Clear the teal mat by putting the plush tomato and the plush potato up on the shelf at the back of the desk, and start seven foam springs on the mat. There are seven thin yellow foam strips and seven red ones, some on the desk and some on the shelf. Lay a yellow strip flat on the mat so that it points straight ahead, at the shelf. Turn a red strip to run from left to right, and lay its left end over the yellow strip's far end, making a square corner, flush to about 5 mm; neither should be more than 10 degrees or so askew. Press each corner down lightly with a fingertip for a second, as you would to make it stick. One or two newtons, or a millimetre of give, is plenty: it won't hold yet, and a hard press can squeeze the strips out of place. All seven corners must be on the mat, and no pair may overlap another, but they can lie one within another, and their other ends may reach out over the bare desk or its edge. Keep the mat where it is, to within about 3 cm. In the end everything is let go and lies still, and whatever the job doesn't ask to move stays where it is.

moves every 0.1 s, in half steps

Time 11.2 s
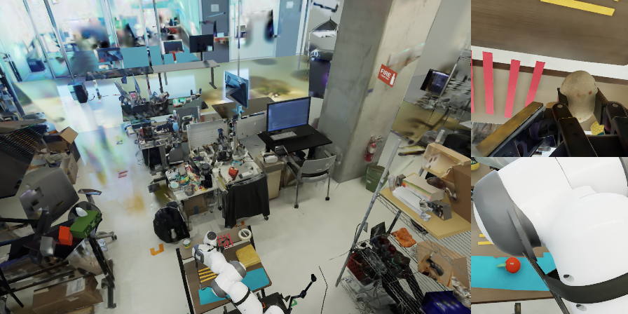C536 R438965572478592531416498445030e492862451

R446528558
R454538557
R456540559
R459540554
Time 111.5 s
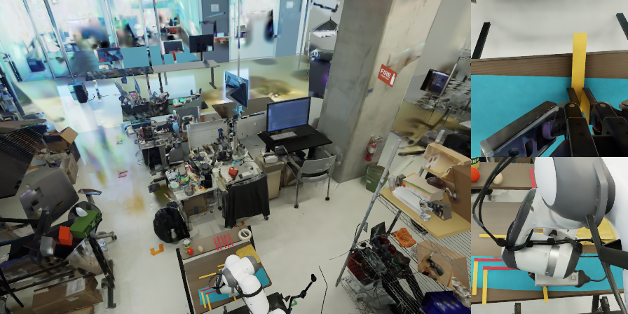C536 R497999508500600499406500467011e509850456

R501490494
R501490494
R501492494
R500494496
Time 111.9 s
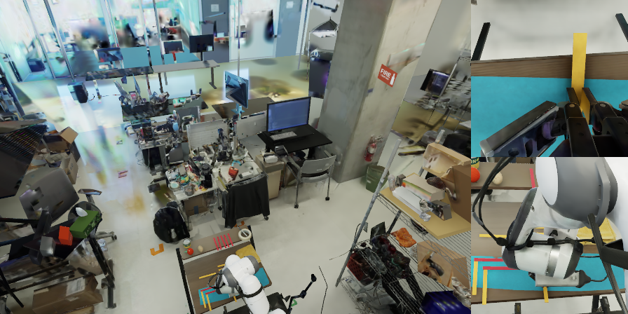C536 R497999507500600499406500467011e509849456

R500496498
hold
hold
hold
hold
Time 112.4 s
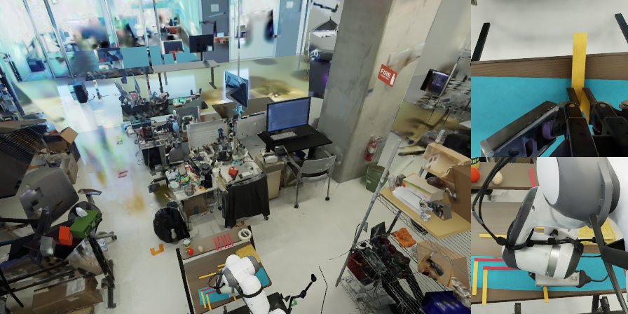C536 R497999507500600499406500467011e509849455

R500502500500500500514
R500502500500500500512
R500498500500500500512
R500492500
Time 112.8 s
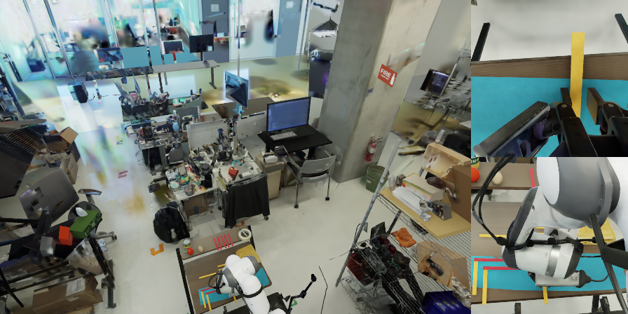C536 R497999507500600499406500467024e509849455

R498474504
R497454508
R486430536502500500500
R476412557502500500500
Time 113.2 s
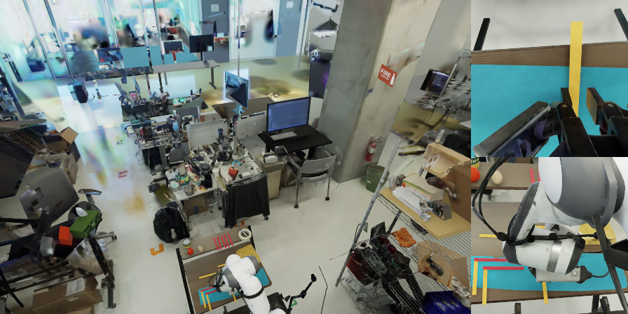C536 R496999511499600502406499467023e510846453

R467416572504498500500
R462426580504500502500
R462442582506500499500
R474466561
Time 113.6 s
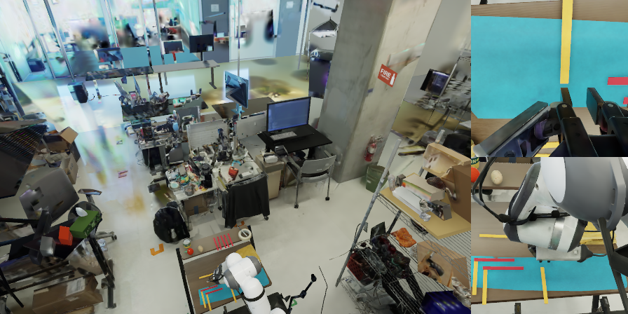C536 R490995522496600506406498466023e511841449

R474472563504502498500
R473472567504502498500
R468468580504502498500
R475476567
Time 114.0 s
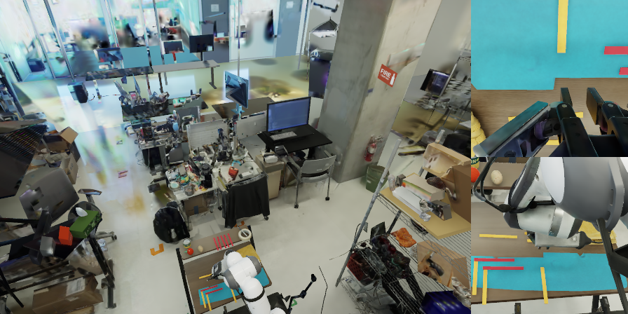C536 R486989530494599509406497465023e511841449

R473478571504502496500
R472478575506502495500
R467478586506502495500
R473488569504502496500
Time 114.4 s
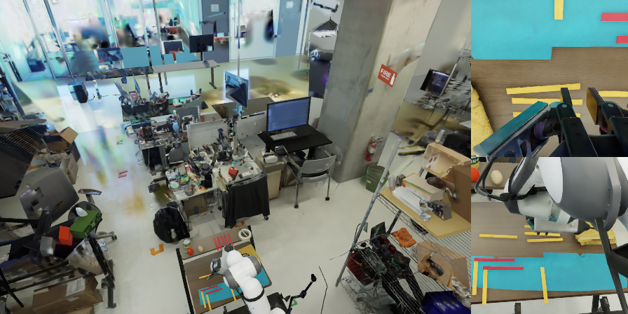C536 R482983540492599513406497466023e511842450

R473486573504502496500
R472486577506502495500
R469480588506502495500
R475488573503502494500
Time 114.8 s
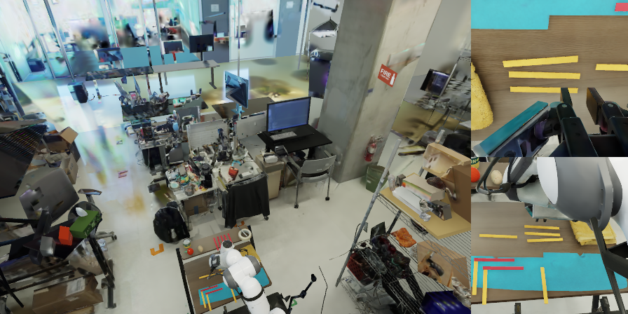C536 R478979548490598517406497465023e510843451

R474488575503502494500
R472488581505502493500
R467484590506502495500
R474492575503502494500
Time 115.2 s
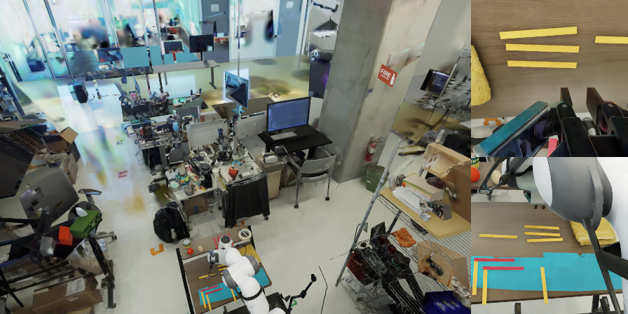C536 R473974559489597521406497465023e509846453

R474494579503502494500
R473496585505502493500
R468494596506502495500
R474500577504502496500e490556537
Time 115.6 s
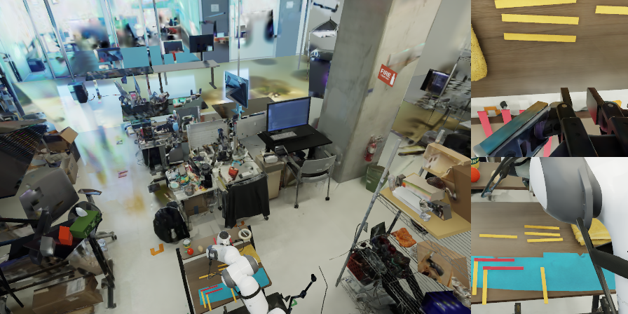C536 R470970568488596524406497465023e508850455

R472504581506502495500
R469508588506502495500
R462510596506500495500
R466514578
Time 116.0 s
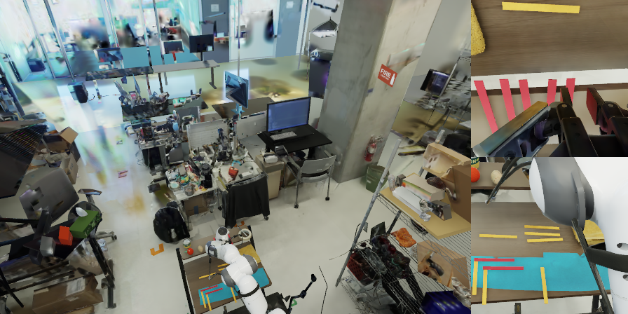C536 R466967580487595528406498465023e507857460

R464524582504502496500
R462534584504502496500
R459538589506502497500
R467536570
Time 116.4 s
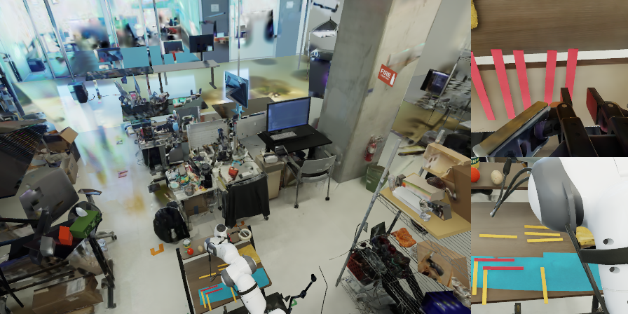C536 R462968590486594531406498465023e506866465

R474548557
R478556542
R479554532497500494500
R482552524497500494500
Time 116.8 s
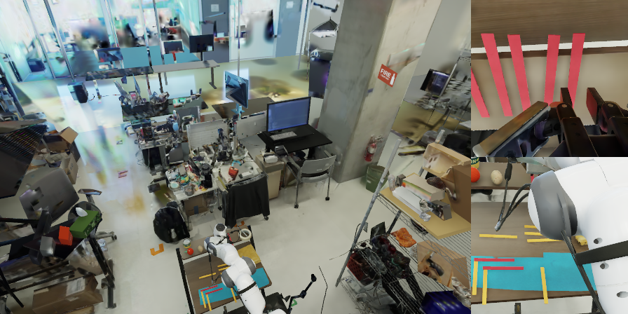C536 R460972596486594532406498465023e506875469

R486546516497502494500
R489542509499502494500
R490540503499502494500
R490538501497502494500
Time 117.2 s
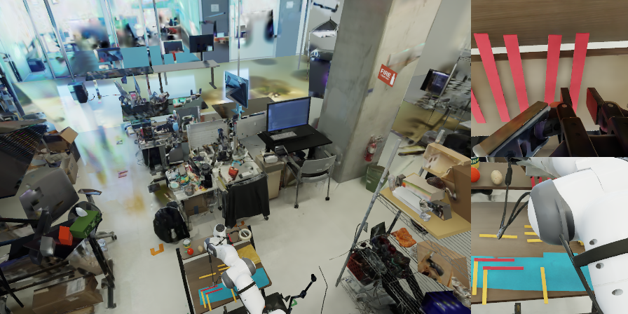C536 R460976597486594532406498465023e506879470

R490534501499500494500
R490532501
R492532501
R492530501
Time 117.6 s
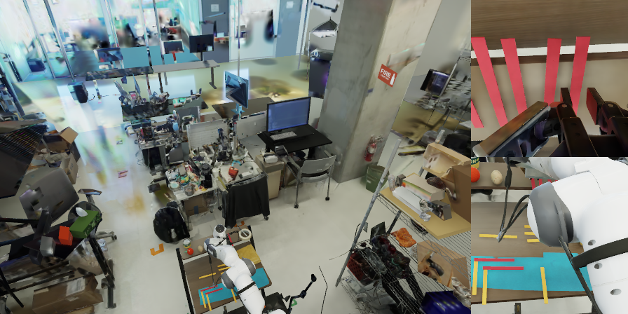C536 R460978597486594532406498465023e506881470

R492528503
R492528503
R492528503
R492528503
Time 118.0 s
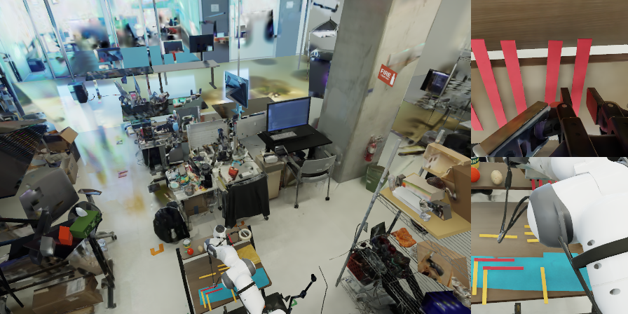C536 R460979597486594532406498465023e506882470

R492528501
R490526501
R490524501
R490522503
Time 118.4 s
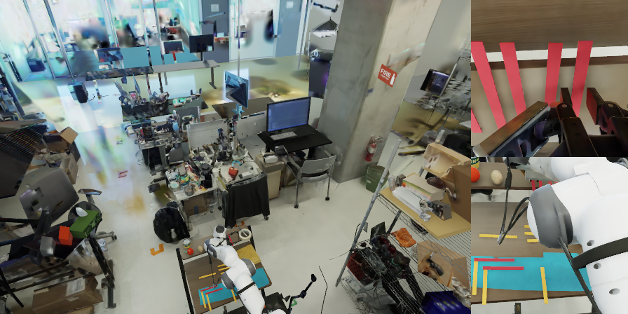C536 R460979597486594531406498465023e506882471

R490522503
R492522503
R492520501
R494514501
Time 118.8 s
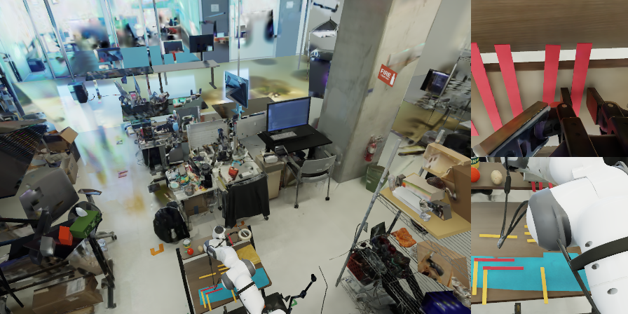C536 R459981597488594532406500465023e506884471

R498506500
R500506498
R504506496
R504506496
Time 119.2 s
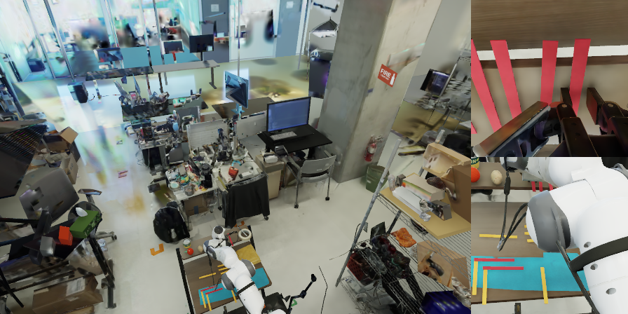C536 R458981598488594533406500465023e506886471

R503506494
R504504496498500498476
R504504496498500498476
R506504495498500498479
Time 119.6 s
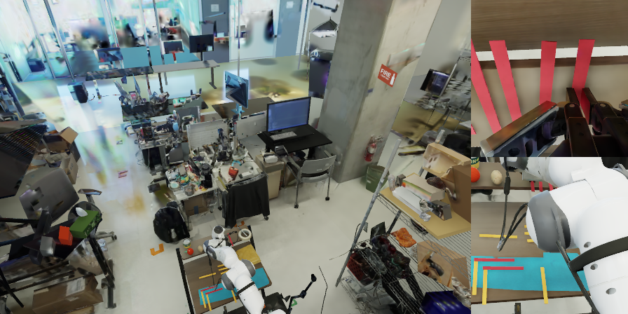C536 R458981598488594532406500465011e506886471

R506504497498502500489
R507486493498502500489
R509468491498500500489
R523450466498504498490
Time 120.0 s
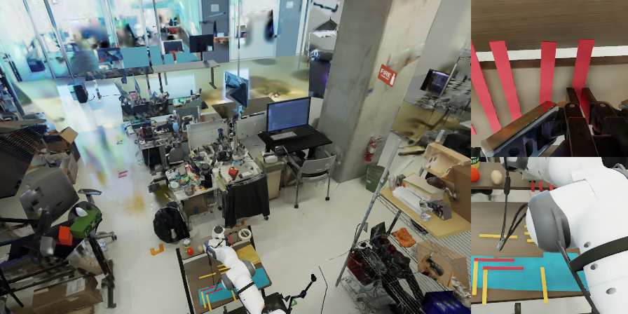C536 R458981598488594532406500465011e506886471

R538434442498508498490
R548432421500524500490
R551434404502536500490
R551446392502548500490
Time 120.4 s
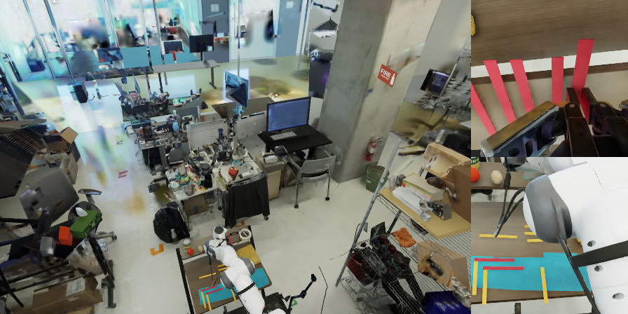C536 R463977592493594532403501476011e504874467

R555458386502552502490
R557468388502554502490
R561472391502556504490
R562476395503556506490
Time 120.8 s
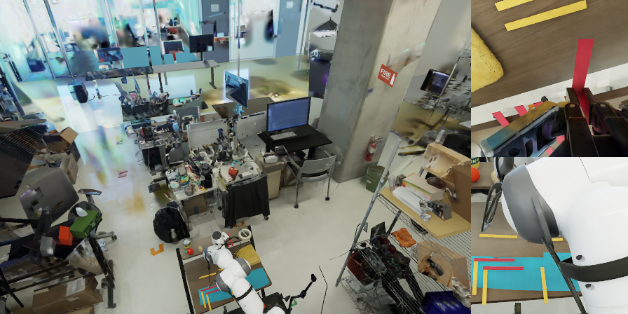C536 R470976579504595532400503502011e498864457

R560480399505556506490
R556486402505556508490
R555490404505556508490
R553496408507556507490
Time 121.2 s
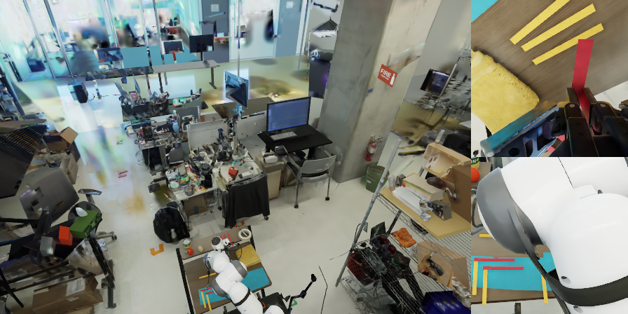C536 R478979567514594530404505529011e493859449

R551500412507556507490
R550506417507556507490
R548510421507556509490
R549518427507556507490
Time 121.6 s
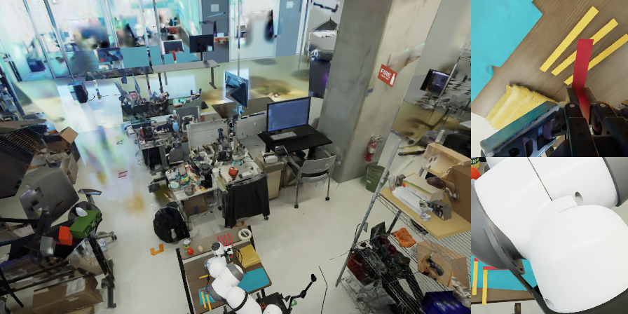C536 R485983556521594526416504554011e488858443

R549524433507556507490
R548532437507556505490e481500470
R548536439507556505490
R546538441504556504490
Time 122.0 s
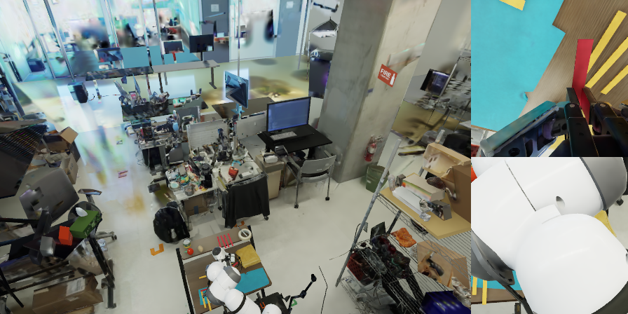C536 R492990547527594521433503575011e485860440

R544538443504556504490
R541538446504556504490
R537538448504554504490
R526524461504540504490
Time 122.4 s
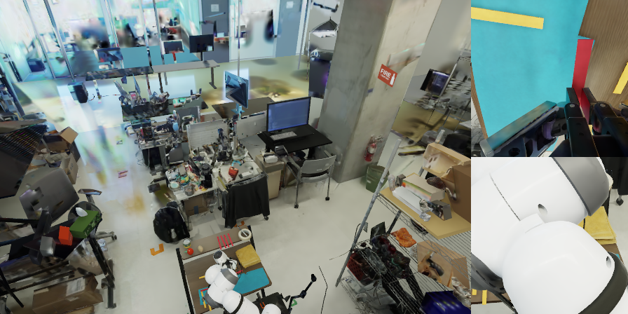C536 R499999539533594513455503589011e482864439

R521520468505528506490
R517516472505518506490
R513516473505514506490
R509516475505512506490
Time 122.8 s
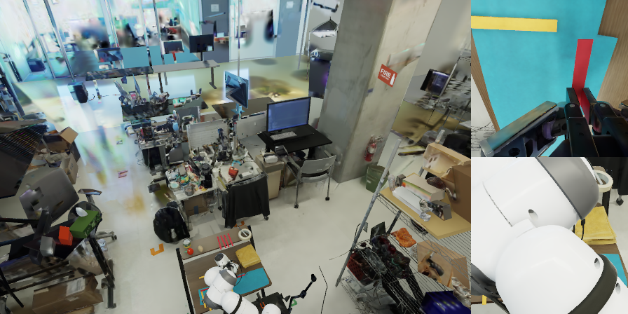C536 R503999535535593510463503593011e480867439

R504512479505510508490
R501510486505506508490
R497506492507504507490
R496506496507502509490
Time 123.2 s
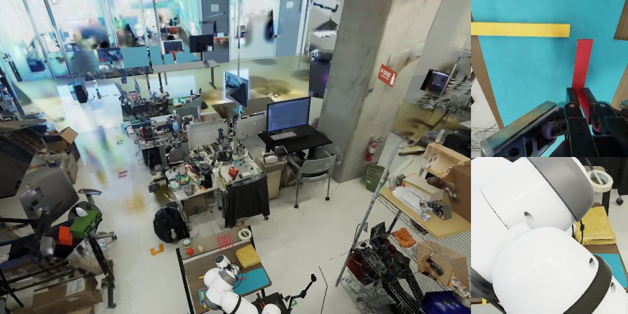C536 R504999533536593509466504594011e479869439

R496506498507502509490
R496508498507502509490
R498504500507502509490
R496498502507502509490
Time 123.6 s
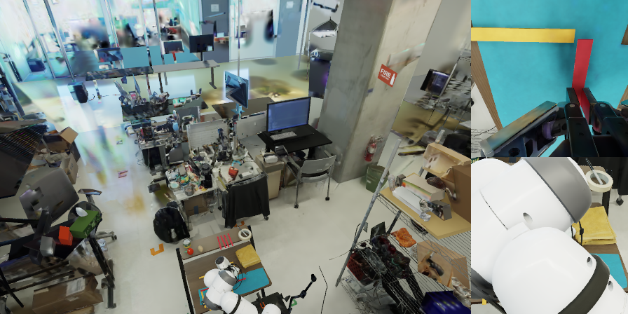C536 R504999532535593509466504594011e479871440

R494492503507502507490
R492488505507502507490
R490486505507502509490
R490486505507502509490
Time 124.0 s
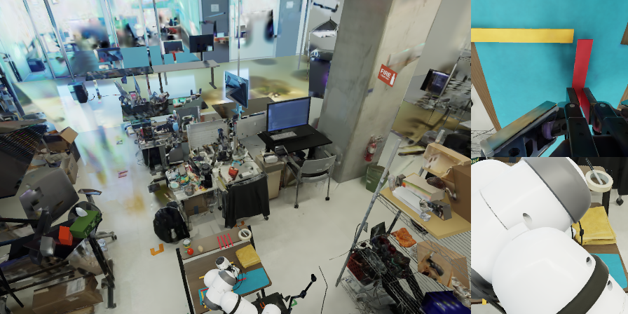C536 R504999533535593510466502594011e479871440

R494488501505502508490
R495488494
R495490492
R495490492
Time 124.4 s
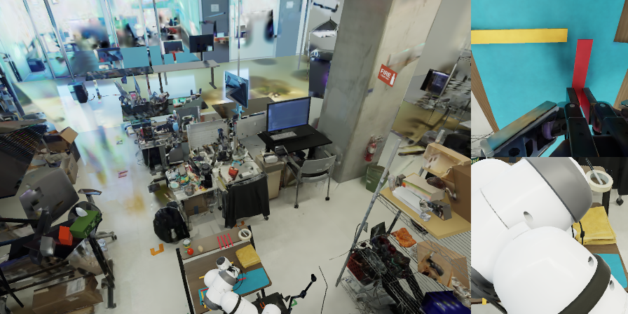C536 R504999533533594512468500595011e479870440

R495492494
R498496496
hold
hold
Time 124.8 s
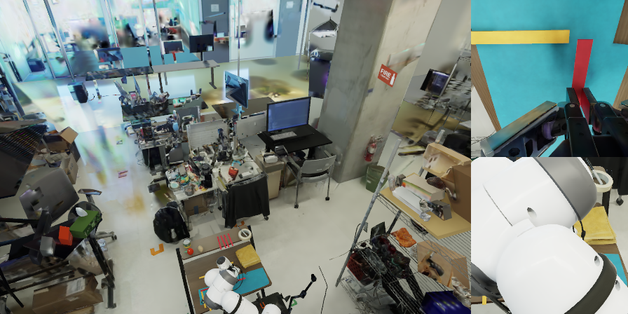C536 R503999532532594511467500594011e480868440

R502504502
R502504502
R502502504
R502502504
R502502504
R502502504
R502502504
R502502504
R502502504
R500502504
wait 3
R502506496
R503508490500498500490
R502510484
R502510482
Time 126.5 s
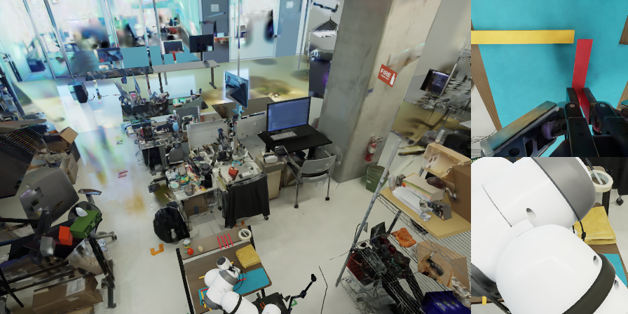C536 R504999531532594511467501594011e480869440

R504512481
R504512481
R504514481
R505510485
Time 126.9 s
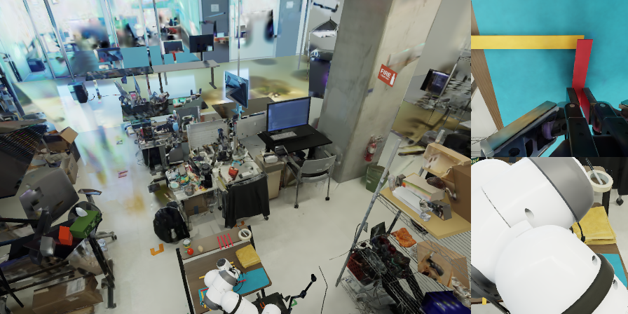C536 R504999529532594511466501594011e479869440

R503506490
R503502492
R501498494
R501498494
R501498494
